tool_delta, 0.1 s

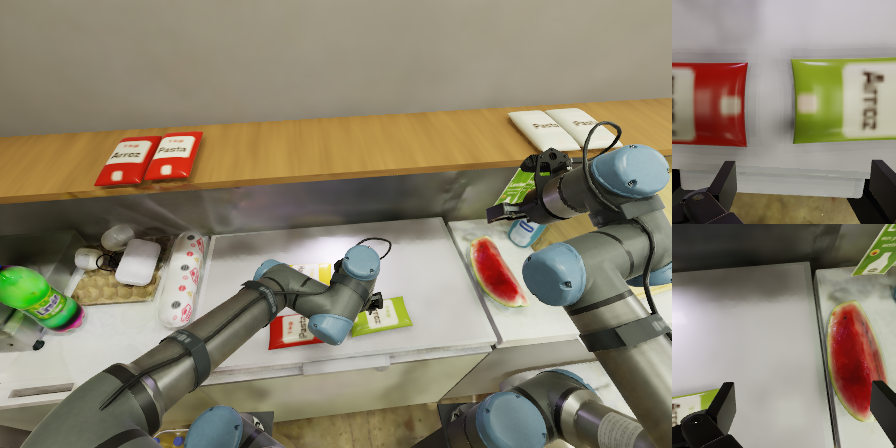R 403 534 487, -3 87 50, 100 1 3, 88. L 46 814 382, -2 99 11, 99 0 16, 88. Camera 973, 0 75 66, 100 0 0

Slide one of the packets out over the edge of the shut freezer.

L474557540500493498500
